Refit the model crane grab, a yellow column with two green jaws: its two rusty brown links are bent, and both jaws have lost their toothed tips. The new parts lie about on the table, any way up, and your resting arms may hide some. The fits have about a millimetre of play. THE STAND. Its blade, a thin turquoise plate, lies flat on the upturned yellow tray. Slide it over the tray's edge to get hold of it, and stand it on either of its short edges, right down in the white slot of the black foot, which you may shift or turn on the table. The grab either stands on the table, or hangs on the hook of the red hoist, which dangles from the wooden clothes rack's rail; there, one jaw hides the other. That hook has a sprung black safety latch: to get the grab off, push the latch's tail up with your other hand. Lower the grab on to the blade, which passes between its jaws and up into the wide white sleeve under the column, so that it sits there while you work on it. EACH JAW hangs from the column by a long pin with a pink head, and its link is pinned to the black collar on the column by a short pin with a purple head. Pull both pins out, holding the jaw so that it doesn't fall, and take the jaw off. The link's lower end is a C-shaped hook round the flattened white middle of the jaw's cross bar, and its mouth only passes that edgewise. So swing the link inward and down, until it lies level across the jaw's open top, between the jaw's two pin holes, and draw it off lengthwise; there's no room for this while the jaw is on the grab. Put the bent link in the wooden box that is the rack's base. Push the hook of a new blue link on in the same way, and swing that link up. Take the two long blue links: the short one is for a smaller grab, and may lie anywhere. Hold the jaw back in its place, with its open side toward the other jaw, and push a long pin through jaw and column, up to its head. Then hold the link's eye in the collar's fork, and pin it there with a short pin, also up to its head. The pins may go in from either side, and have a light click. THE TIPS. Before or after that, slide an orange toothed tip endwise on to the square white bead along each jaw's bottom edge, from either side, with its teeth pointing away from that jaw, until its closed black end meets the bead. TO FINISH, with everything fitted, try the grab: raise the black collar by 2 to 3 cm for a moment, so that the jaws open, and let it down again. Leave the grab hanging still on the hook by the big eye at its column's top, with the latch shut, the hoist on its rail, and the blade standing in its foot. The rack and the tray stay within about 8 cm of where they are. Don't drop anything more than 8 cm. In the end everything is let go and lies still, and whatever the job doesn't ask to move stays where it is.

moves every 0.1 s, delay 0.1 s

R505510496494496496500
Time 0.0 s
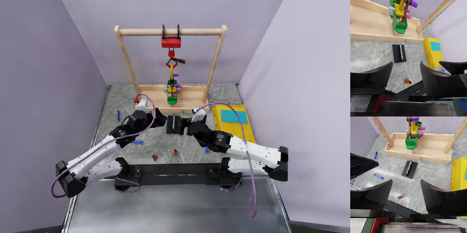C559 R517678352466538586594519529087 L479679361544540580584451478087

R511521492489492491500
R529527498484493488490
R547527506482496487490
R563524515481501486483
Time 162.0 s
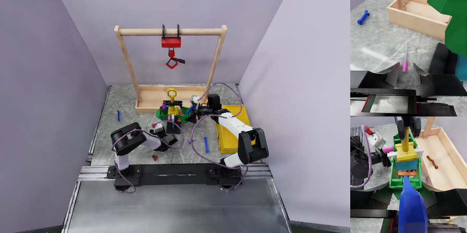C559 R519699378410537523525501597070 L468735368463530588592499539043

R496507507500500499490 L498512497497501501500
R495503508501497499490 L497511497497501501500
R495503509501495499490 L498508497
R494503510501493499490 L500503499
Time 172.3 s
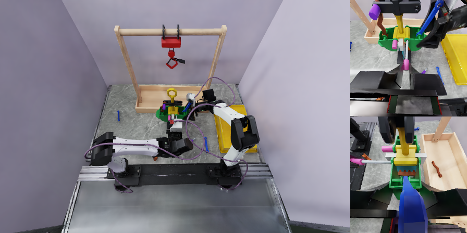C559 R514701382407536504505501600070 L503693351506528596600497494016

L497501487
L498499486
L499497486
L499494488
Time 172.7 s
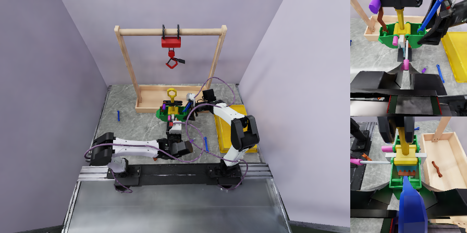C559 R514701382407537504505501600070 L502695348507530595600497494016

L499494489503498501490
L499495493504497501490
L499496496504496502490
L500496499505496502490
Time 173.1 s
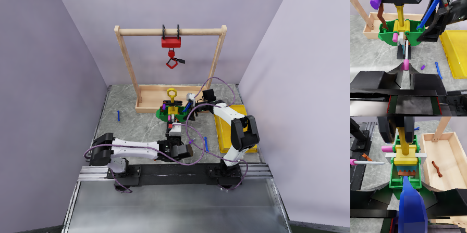C559 R514701382407537504505501600070 L502694344508532595600495494016

L500496500505496503490
L499496500505497503490
L500495501505498503490
L501494501505498502490
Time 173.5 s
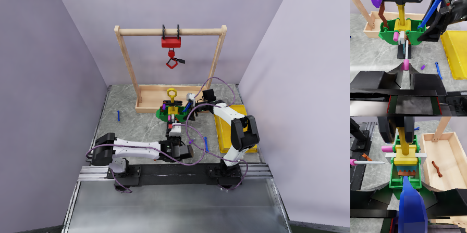C559 R514701382407537504505501600070 L502694344506532595600495496016

L502495501505499502490
L501496503504499502490
L500498506
L499498508
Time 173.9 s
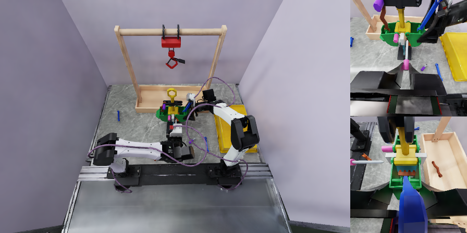C559 R514701382407537504505501600070 L502693344504528596600497496016

L499499510
L499500508
L497501507
L496502504
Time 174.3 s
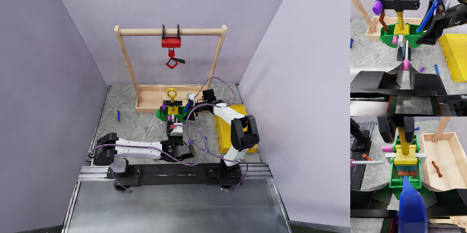C559 R514701382407537504505501600070 L503692345505527596600496496016

L496503503
L495503503
L495503503
L495503503
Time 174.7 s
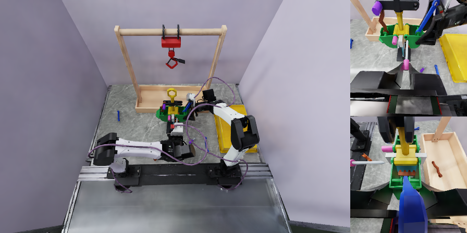C559 R514701382407537504505501600070 L503693345505527596600497496016

L497501502
L499498501
L500497500
L500497499
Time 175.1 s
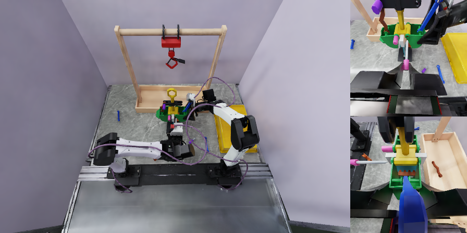C559 R514701382407537504505501600070 L502694346504527596600499496016

hold
hold
hold
hold
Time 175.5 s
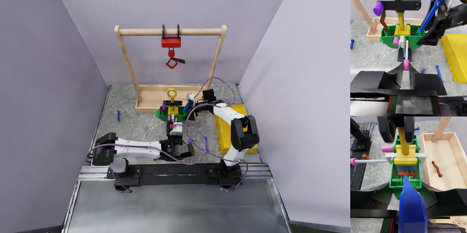C559 R514701382407537504505501600070 L502693346504527596600497496016

L500501501
L501501503
L501501505
L501501506
L501501506499502500490
L502501506
L502501505
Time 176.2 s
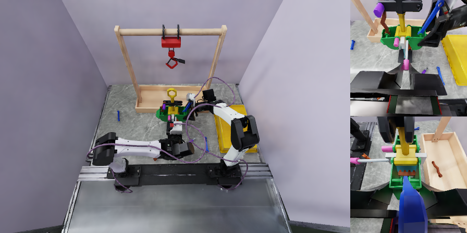C559 R514701382407537504505501600070 L502693348503526596600498497016

L504501505498502499490
L505503502498502500490
L505504501497503500490
L505504500497502500490
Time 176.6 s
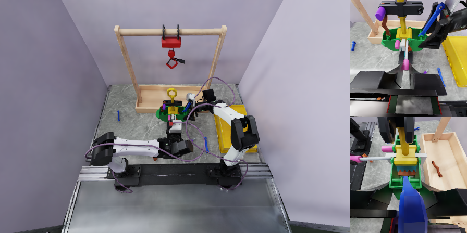C559 R514701382407537504505501600070 L501692350503525597600498497016

L505504500497502499490
L505503500497502499490
L505503500497502499490
L505503500498502499490
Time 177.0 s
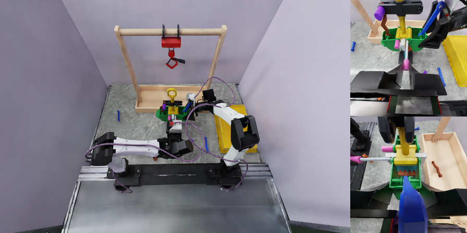C559 R514701382407536504505501600070 L501693350504526596600499496016

L504502500
L503501501
L501501501
L500501503
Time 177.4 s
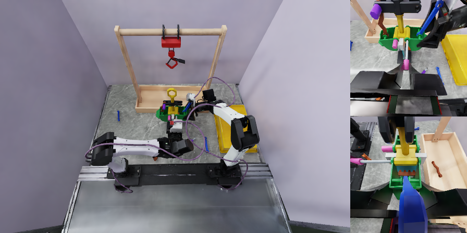C559 R514701382407536504505501600070 L503693350506528596600497495016

L498501504
L498501503
hold
hold
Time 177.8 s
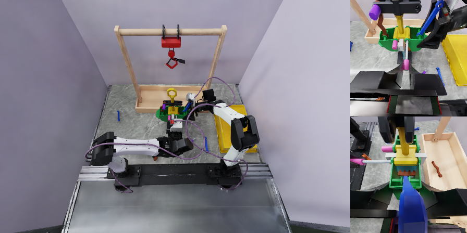C559 R514701382407536504505501600070 L503693351505528596600498495016

hold
hold
hold
L500500501500500502490
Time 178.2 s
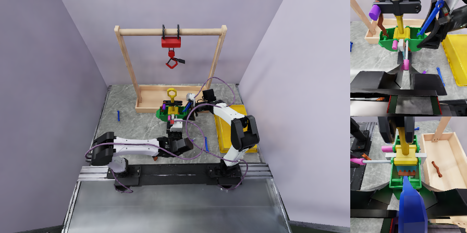C559 R514701382407536504505501600070 L503693351506528596600498495016

L500500504500500504490
L500500506500500506490
L501500507500500507490
L502500508500500507490
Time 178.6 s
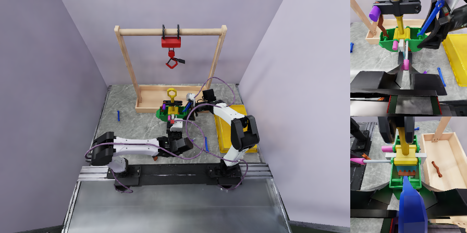C559 R514701382407536504505501600070 L502693352505528596600500494016

L502500508500499508490
L502500508500499507490
L502501506501499506490
L502501504501499505490
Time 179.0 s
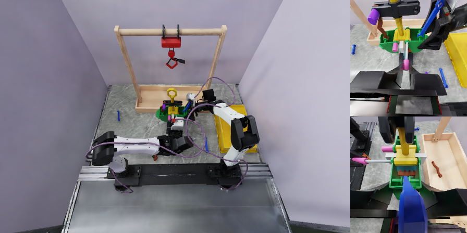C559 R514701382407536504505501600070 L502693353505528596600503494016

L502501503501499504490
L502501503501499503490
L502501503501499503490
L502501503
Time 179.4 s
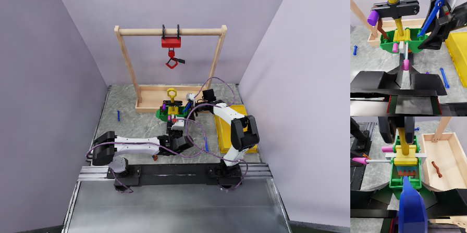C559 R514701382407536504505501600070 L502693353505528596600505494016

L502501502
hold
hold
hold
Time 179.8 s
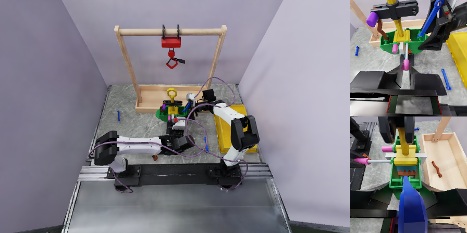C559 R514701382407536504505501600070 L503693354503527596600507495016

hold
L497499502500500510490
L494499505501500520490
L495498509502500529490
L496498512503500534490
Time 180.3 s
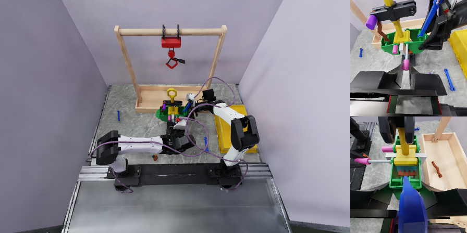C559 R514701382407536504505501600070 L503693355501527596599516495016

L497497514503500536490
L498497515503500537490
L499496515502500536490
L501496515502500535490
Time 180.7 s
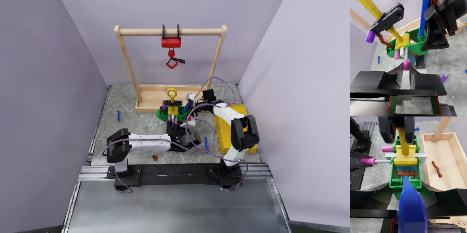C559 R514701382407536504505501600070 L504693360492524597588547495016

L502498515502499531490
L502500514502499528490
L502500510501500521490
L501500507501500516490
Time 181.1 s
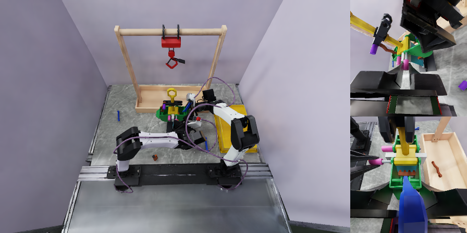C559 R514701382407537504505501600070 L504694364485519597568573497016

L501499505500500509490
L501499504500500504490
L501499503
hold
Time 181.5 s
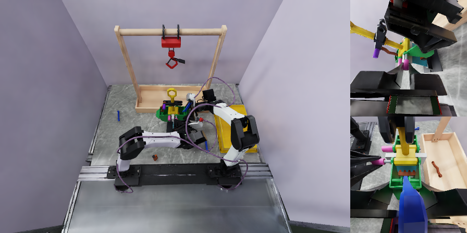C559 R514701382407537504505501600070 L504694365483517597560580496016

L501499501
L502499502
L502499504
L502499507
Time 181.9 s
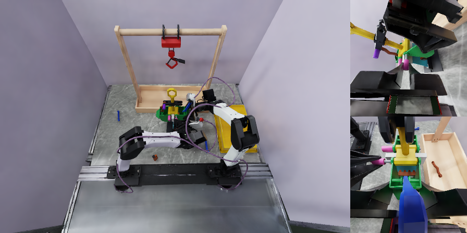C559 R514701382407536504505501600070 L504694365483517597559581496016

L501499509
L501499510501500500490
L500500509
L500500508
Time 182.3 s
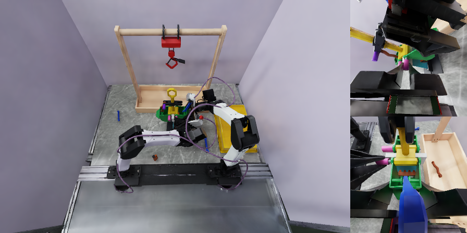C559 R514701382407536504505501600070 L505694368483518597560580496016

L500500505
hold
hold
hold
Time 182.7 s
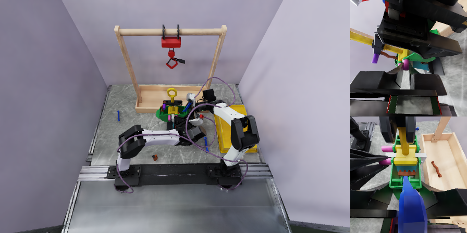C559 R515701382407536504505501600070 L505694370483517597558581496016

hold
hold
hold
hold
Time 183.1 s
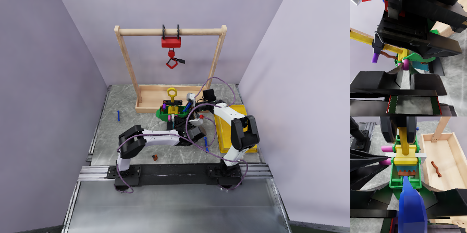C559 R515701382407536505505501600070 L505694370483516597558581497016

hold
L499500498
L500500498500500501490
L500500498500500501516
L500500498500500501516
L500500498500500501515
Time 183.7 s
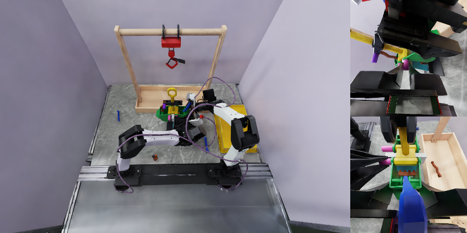C559 R515701382407536504505501600070 L505694370483516597559581497022

hold
hold
hold
hold
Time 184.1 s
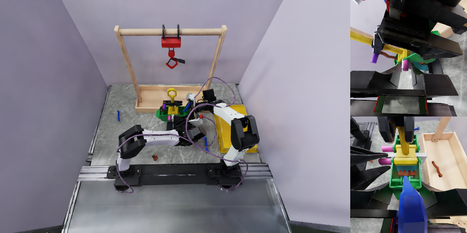C559 R515701382407537504505502600070 L505694370483516597560580498030

L496501499
R500500500 L493502498499498502500
R500500501 L493502492
R500499502 L494501487
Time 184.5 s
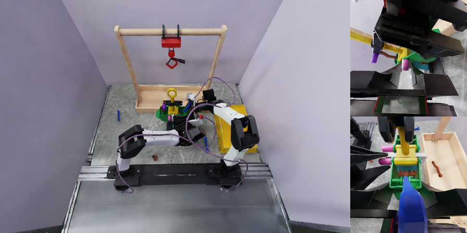C559 R515701382407537504505502600070 L504694370482516597559581497030

R500499502501500500518 L498499483
R500499501501500500518 L503497481501501498500
R500499501501500500517 L508500481499502496500
L511504482498503494500
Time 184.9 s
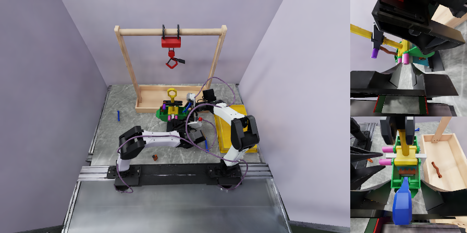C559 R514701382407536504504501600084 L503695366482518597558581495030

R502502501 L523508481493507487500
R502503501 L534515479489511481500
R501502498498500499500 L544521475483518474500
R500501496497500500500 L550522472480523468500
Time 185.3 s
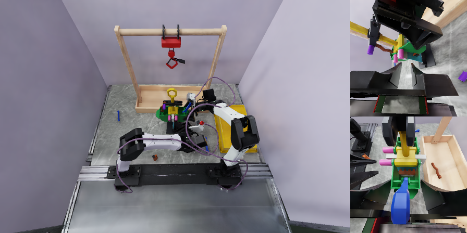C559 R514701382406535503504500600086 L508698359490525596565575487030

R504493496497499502500 L551523473478527463507
R508485497498500504500 L555521475477530461507
R512476497498500506500 L555524480478530461508
R515468500500500507500 L554527483479530463500
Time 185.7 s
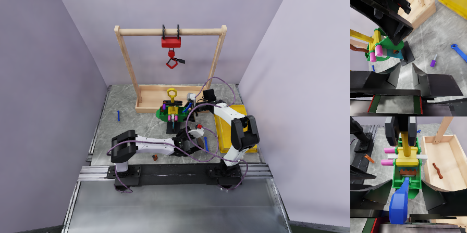C559 R515700381406534502503502600086 L517707351520543588577549459037

R515464500501500507500 L542532490482525469505
R513464500501500507500 L531533497484521473500
R508473497500499505483 L529524498487518476500
R505481496500499504483 L530520498489516477500
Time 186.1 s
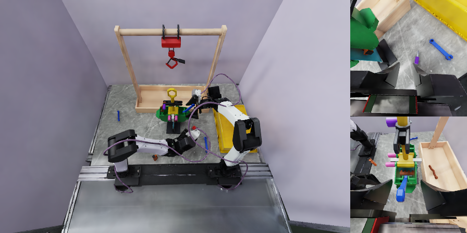C559 R519692383404528504504501600085 L523721349545552573576521438041

R503487496499499502472 L530512497492514481500
R503490497499500501484 L526511496494512485500
R503490498500500501474 L520506496496509489500
R503490499500500501484 L516501497498506491500
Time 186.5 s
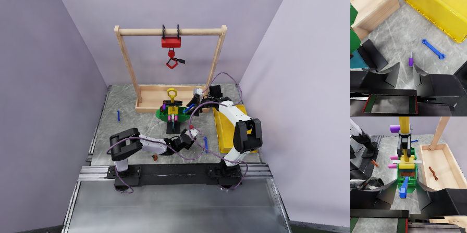C559 R519689382403526503503502600054 L527726348558551563571506430042

R503490500501500501489 L513499499499504493500
R503491500 L509500500500503495500
R503492500 L507502500500503496500
R503493499 L507502500500503497500
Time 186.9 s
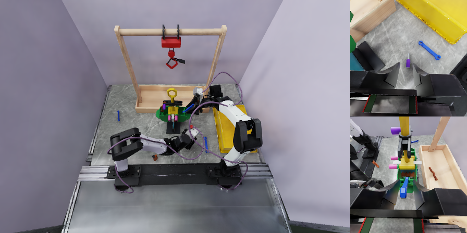C559 R519689382403525502503502600040 L529726348562549562570502428042

R503493499 L506503500500502497500
R503493500 L504501501
R502494500 L503499501
R500497500 L501498501
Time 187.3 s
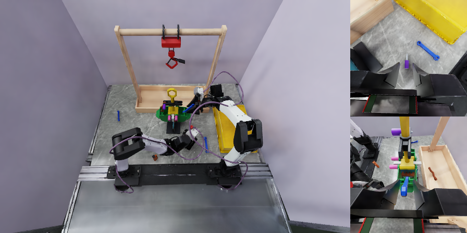C559 R520687382403525503503502600040 L530727348564548560568500427042

L500498501
R500502499
R500502499
R500502500
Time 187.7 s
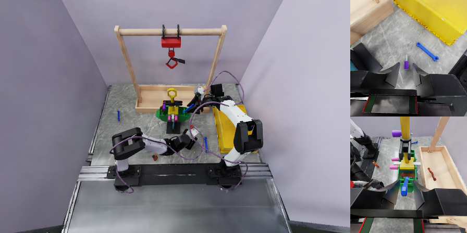C559 R520686382403525503503501600040 L531726348565547560568499427042

R500502500
R500502500
hold
R500502500
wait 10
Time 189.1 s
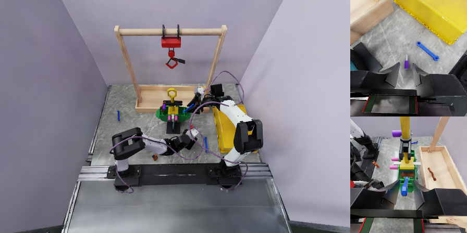C559 R520686382403525503503501600040 L531727348564548560568500427042

R501503500500501499480 L501506501
R503504499500502498480 L502513501
R503504499500502498472 L502521502500500501500
R503504499500502498486 L503528502
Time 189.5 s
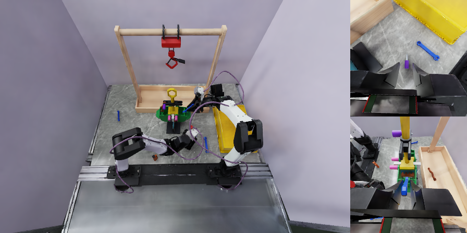C559 R520686382403525503503501600020 L530728348564548560568500427042

R503504499500502498491 L502529502
R503504499 L503525501501500500500
R502503501 L504513502
R502502503500503499500 L506503502501500497500
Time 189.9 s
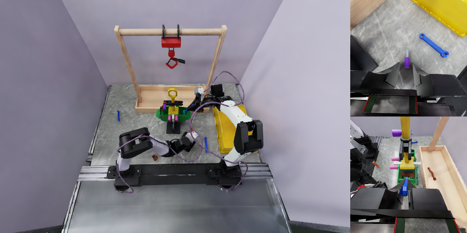C559 R520687382403525503504501600009 L529737347562551559568502427042

R497499503 L506498502501500496500
R492497503 L506497502501500497500
R488495504 L505498502501500497500
R486494504 L504499501
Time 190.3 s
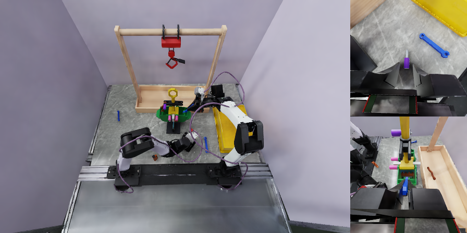C559 R520687382403525505505501600009 L530738348562551559568502427042

R484495503 L504500501
R482496503501500500500 L503501501
R481497503 L501502500
R482499503
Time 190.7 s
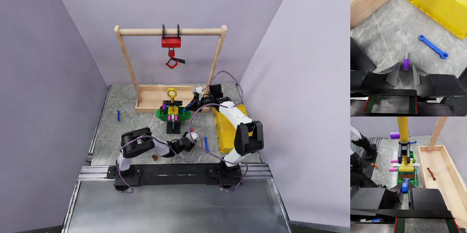C559 R517686382404526506506501600009 L531738348563549560568501427042

R483501503
R484502503
R486503503
R487504502
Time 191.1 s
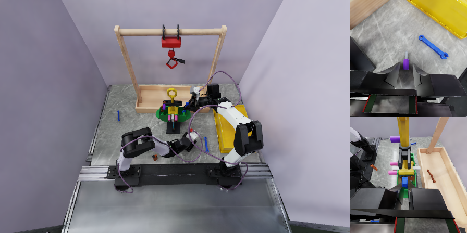C559 R514685382404526506506500600009 L531738348564549560568501427042

R486506502499499500500
R487506502
R489506502499499500512
R491506502499499500511
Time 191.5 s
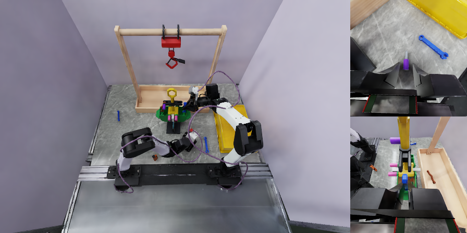C559 R512685382404526506506499600010 L531738348564549560568501427042

R492506502498499500510
R494507503
R494507503
R495506503
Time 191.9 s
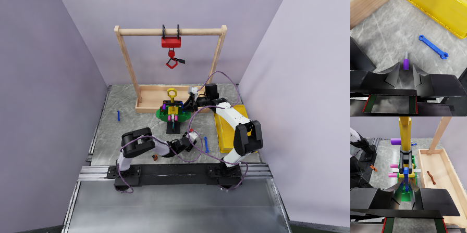C559 R511685382404526505505499600020 L531738348564549560568501427042

R497503502
R499500501
R501498501501501498500
R501499501501501497500
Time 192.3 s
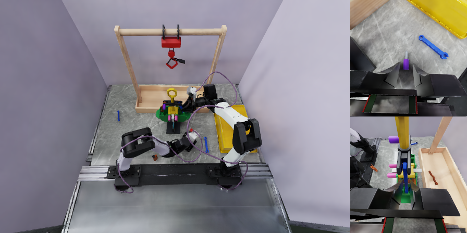C559 R510687382404526504505502600020 L531738348564549560568501427042

R501499500501500496500
R501497500501500495500
R501495501502500495500
R501495502502499495500
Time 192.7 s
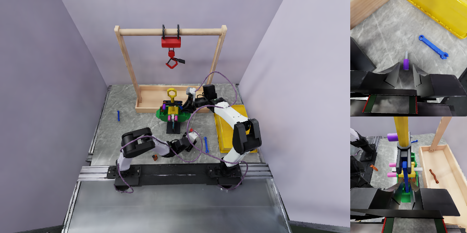C559 R510688382404529505506503600020 L531738348564549560568501427042

R502496502502499494500
R502497501502499494500
R502497500502499494500
R502498499501499494500
